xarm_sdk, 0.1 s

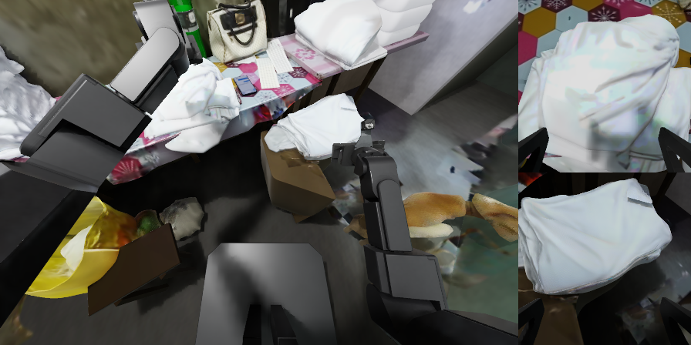R 568 -286 12, 84 -11 -53, -4 -99 14, 99. L 729 277 195, 60 31 -74, 45 -89 -1, 96. Base. Camera 220 25 440, 49 1 -87, 0 -100 -1
right.set_servo_cartesian([567.5, -285.9, 12.2, 164.7, -56.7, 10.3])
right.set_gripper_position(845)
left.set_servo_cartesian([728.9, 276.9, 194.9, -179.6, -42.0, 26.6])
left.set_gripper_position(817)
base.move(0.0, 0.0, 0.0)

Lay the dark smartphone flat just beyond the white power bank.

right.set_servo_cartesian([567.5, -285.8, 12.2, 164.9, -56.8, 10.2])
left.set_servo_cartesian([728.9, 276.9, 194.9, -179.6, -42.0, 26.5])
left.set_gripper_position(826)
base.move(7.2, 2.8, -1.0)
